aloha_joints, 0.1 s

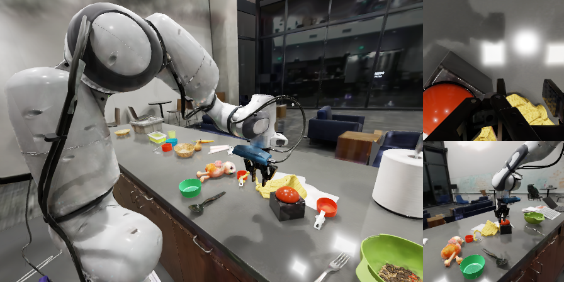R joints 18 0 -23 -129 5 131 -7, 526 -32 144, 3 5 -100, 2 100 6, 44. Camera -14 -341 543, 65 69 -33, 71 -70 -8
[0.322, 0.002, -0.406, -2.253, 0.095, 2.284, -0.128, 0.50]

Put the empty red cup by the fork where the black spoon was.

[0.284, 0.104, -0.430, -2.120, 0.136, 2.209, -0.215, 0.51]
